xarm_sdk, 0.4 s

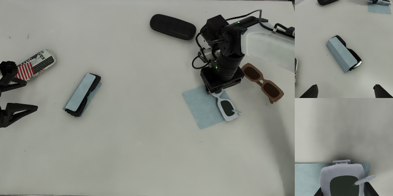R 381 -208 24, -1 0 -100, 37 -93 0, 46. L 298 296 137, 41 -71 -58, -86 -50 1, 77. Camera 2 -2 712, 45 0 -89, 0 -100 0
right.set_servo_cartesian([380.8, -208.5, 23.6, 179.9, 0.4, 21.8])
right.set_gripper_position(408)
left.set_servo_cartesian([297.9, 295.7, 136.8, 178.8, -54.9, -58.8])
left.set_gripper_position(686)

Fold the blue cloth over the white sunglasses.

right.set_servo_cartesian([381.9, -209.0, 22.9, 179.9, 0.2, 21.7])
right.set_gripper_position(385)
left.set_servo_cartesian([297.9, 295.7, 136.8, 178.7, -54.8, -58.6])
left.set_gripper_position(691)
